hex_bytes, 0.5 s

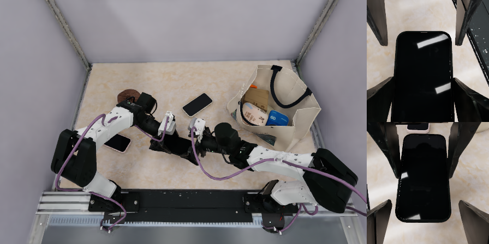R -17 809 354, -90 31 30, 33 6 94, 86. L -71 822 369, 82 48 -30, -33 -3 -94, 75. Camera 955, -3 87 49, 100 4 0

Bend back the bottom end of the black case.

78580A84A80A7F98110007F87FF8038008008004EE
